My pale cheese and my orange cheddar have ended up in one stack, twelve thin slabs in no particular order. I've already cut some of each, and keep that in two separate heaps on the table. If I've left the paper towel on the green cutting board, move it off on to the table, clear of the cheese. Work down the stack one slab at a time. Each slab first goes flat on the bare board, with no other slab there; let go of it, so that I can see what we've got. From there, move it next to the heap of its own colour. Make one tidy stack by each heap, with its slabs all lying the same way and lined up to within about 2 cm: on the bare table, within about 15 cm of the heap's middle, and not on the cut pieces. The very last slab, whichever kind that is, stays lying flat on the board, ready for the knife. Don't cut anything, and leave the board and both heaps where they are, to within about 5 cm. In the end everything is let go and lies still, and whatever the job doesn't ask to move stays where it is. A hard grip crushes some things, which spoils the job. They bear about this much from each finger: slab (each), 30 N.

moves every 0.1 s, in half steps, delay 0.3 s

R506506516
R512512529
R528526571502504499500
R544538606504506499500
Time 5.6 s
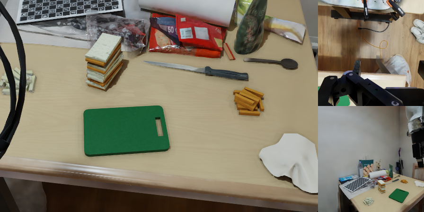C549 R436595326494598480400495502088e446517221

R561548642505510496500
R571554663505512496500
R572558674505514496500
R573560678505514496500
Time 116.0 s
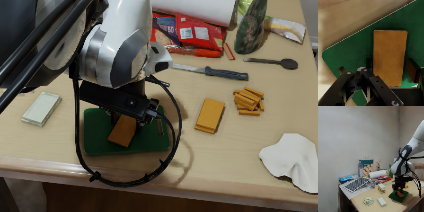C549 R493682393501600498406501534062e462541309

hold
hold
hold
hold
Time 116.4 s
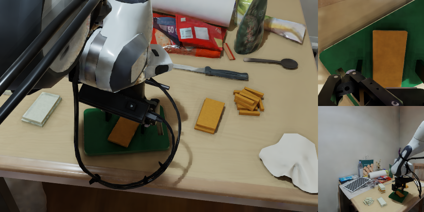C549 R492683393500600500406500534082e462541309

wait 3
R500484500
R500470500
R500450500
R499432498
R498432494
R497440487
R497458481
R499474480
R499484480494500499500
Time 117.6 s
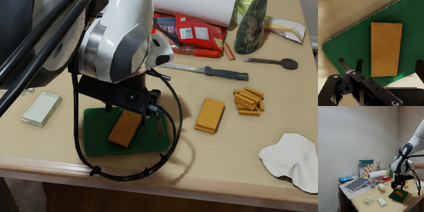C549 R492677395500600502406499534082e462539307

R500488482494500499500
R500488482494500499500
R500486484
R501486486
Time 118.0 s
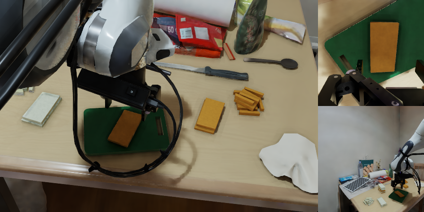C549 R492674395500600502406499534082e462537305

R499488490
R501492494
R500498497
hold
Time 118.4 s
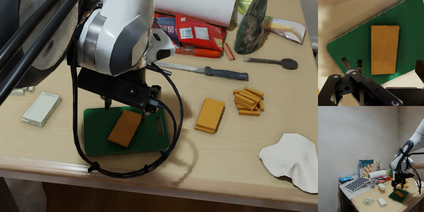C549 R492673394499600501406499535082e461536305

hold
hold
hold
hold
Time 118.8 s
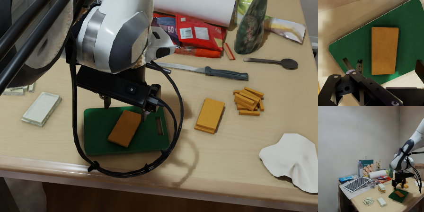C549 R492672393500600500406500534082e461535304

hold
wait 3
R501516502
R502530499
R502552496
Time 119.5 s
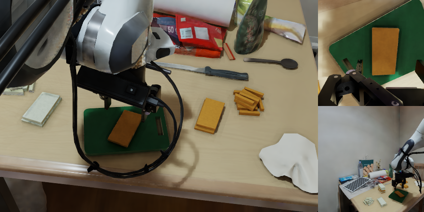C549 R492672393500600500406500534082e461535304

R503568497
R504564502
R502556506
R503536510
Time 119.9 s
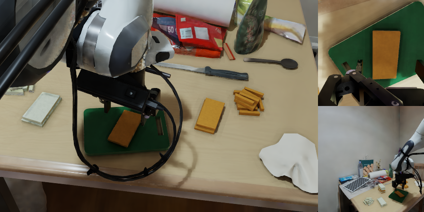C549 R492676391500600498406500534082e461537305

R502518514
R502508514
R501504517
R500504516
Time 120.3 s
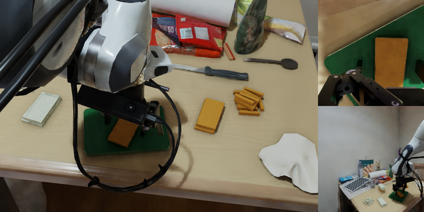C549 R492683390500600497406501534082e462540308

R500504516
R500506513
R499506508
R499506506
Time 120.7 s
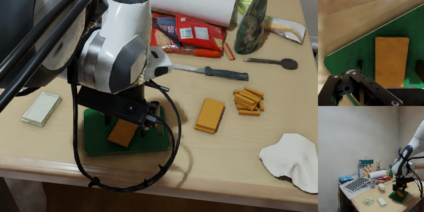C549 R492683390501600498406501534082e462540308

R499504506
hold
hold
hold
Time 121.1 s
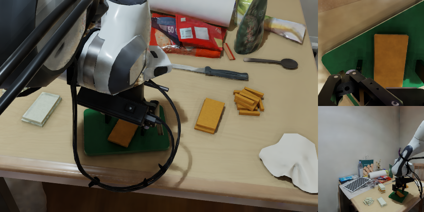C549 R492683391501600500406501534082e462540309

hold
hold
hold
R500500497500498500460
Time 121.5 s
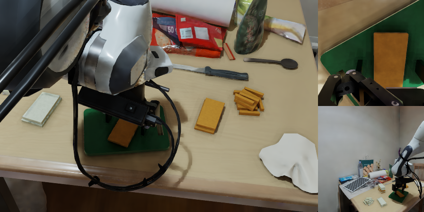C549 R493684392500600500406500535082e462541309

R500500497500498500460
R500500497500500500460
R500500497500500500467
R500500497500500500477
R500500497500500500488
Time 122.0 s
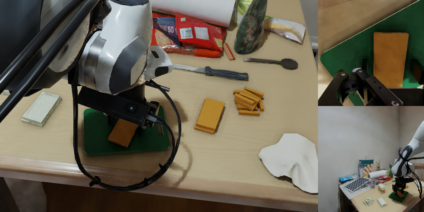C549 R492684392500600500406500534063e462541309

R500500497500500500488
R500500497500500500488
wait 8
R499484498
R499466498
R528442505
R557420512
R606424524
R640438534
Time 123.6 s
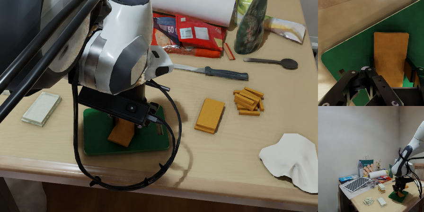C549 R493683392500600501406500534048e463541309

R661460543
R667478551494498499490
R657496557493498501490
R645506561494498502490
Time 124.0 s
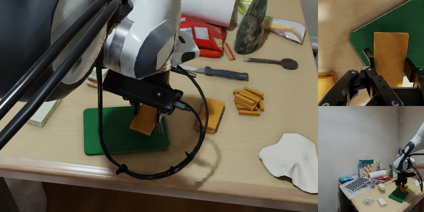C549 R508673395500600502406500534048e467540306

R622522559
R604534556
R567548546
R536558537
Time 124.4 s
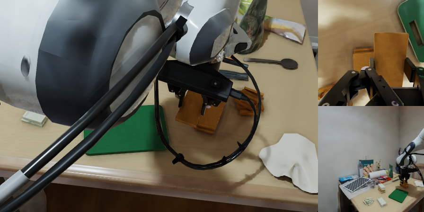C549 R532671399500600501406500534048e477547309

R512550529
R502538524
R500516521
R500502518
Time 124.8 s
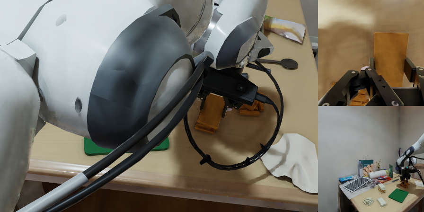C549 R542678403500600501406499534048e483558313

R498500517
R497500515
R497498515
R497498515
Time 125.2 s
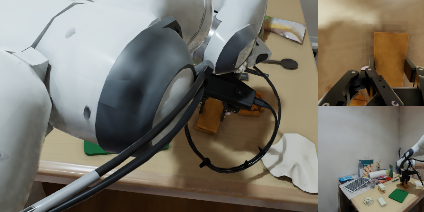C549 R543681404499600501406499534048e484561314

R497500513
R496500508
R498500504
hold
